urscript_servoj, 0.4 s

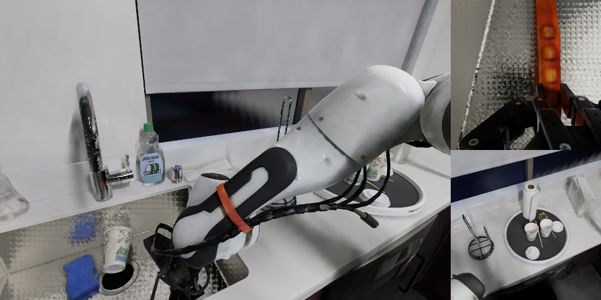R joints 35 58 9 -89 23 151 90, 483 518 -122, -12 32 -94, 94 34 -1, 18. Camera 125 554 450, 85 -35 -40, -37 -93 5
servoj([0.6189, 1.0071, 0.1597, -1.5543, 0.3960, 2.6384, 1.5728])
rq_move(199)

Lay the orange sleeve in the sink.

servoj([0.6207, 1.0102, 0.1620, -1.5543, 0.4051, 2.6487, 1.5640])
rq_move(253)
